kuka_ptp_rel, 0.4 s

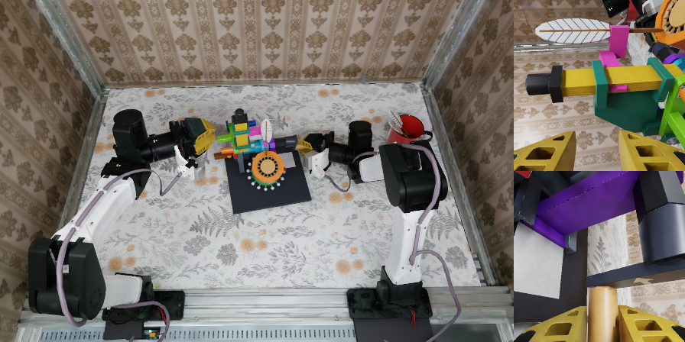R joints 5 120 53 39 -53 -91, 439 -115 68, 43 86 -29, 45 7 89, 18. L joints -10 75 49 11 57 104, 339 124 278, 41 -90 -15, -6 14 -99, 26. Camera -161 0 965, 50 2 -87, 0 -100 -2

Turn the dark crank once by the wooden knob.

R: PTP_REL {A1 -0.10, A2 -5.33, A3 -5.12, A4 -1.94, A5 0.01, A6 -0.22}
R: GRIP(14.9)
L: GRIP(26.1)
